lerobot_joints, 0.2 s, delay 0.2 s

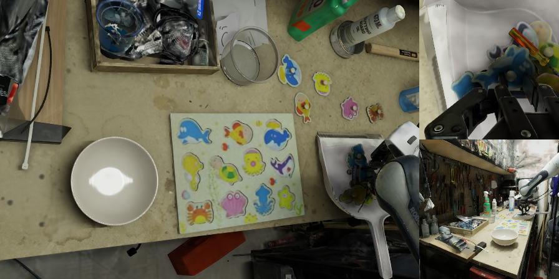R joints -70 44 26 -86 -38 132 -107, 465 -590 33, -4 -26 -97, -98 19 -1, 26. Camera 444 203 715, 13 -48 -87, -6 -88 48
{"j1.pos": -69.6, "j2.pos": 43.5, "j3.pos": 26.2, "j4.pos": -86.3, "j5.pos": -38.0, "j6.pos": 132.2, "j7.pos": -106.6, "grip.pos": 30}

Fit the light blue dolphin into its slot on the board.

{"j1.pos": -69.5, "j2.pos": 43.6, "j3.pos": 26.1, "j4.pos": -85.8, "j5.pos": -38.0, "j6.pos": 132.1, "j7.pos": -105.9, "grip.pos": 30}
